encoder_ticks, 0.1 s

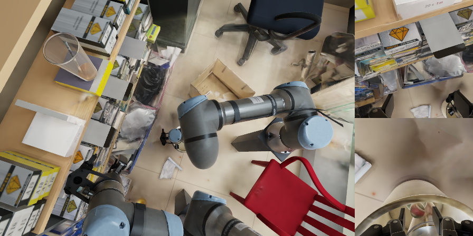R joints -30 -169 -104 1 91 8, 357 55 172, -2 -2 -100, 79 -62 0, 45. L joints -63 -58 -137 -51 85 11, 389 326 817, 41 10 -91, 25 -97 0, 87. Camera 280 116 1410, 15 -14 -98, -67 -74 0
1712,121,870,2061,3078,2140,45,1334,1387,494,1469,3013,2172,87

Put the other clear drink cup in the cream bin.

1712,134,858,2061,3077,2140,45,1334,1387,494,1469,3013,2172,88
